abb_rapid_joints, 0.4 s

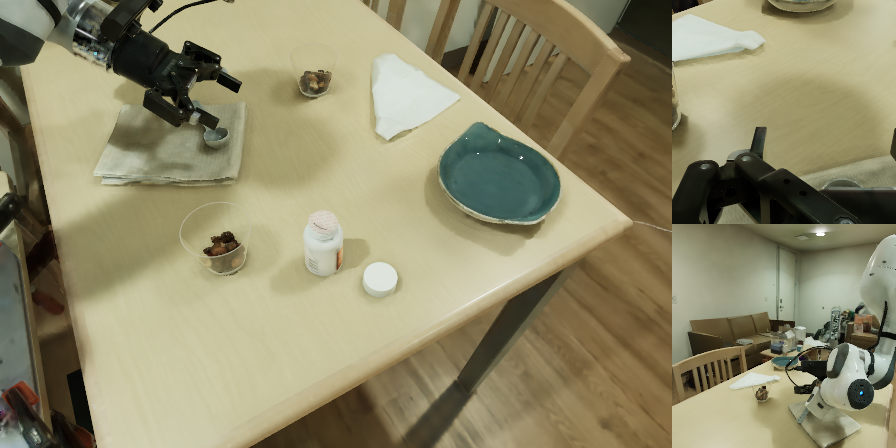R joints 18 24 22 -136 -92 111 -21, 495 156 80, 66 -59 -46, -68 -73 -3, 88. Camera 351 -418 506, 32 53 -78, 87 -50 1
MoveAbsJ [17.9,24.4,21.9,-135.6,-91.9,110.8,-20.8], vmax, fine, tool0;
g_MoveTo 87.8;

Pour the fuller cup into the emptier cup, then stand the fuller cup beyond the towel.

MoveAbsJ [20.4,33.6,21.4,-121.9,-93.6,108.7,-28.6], vmax, fine, tool0;
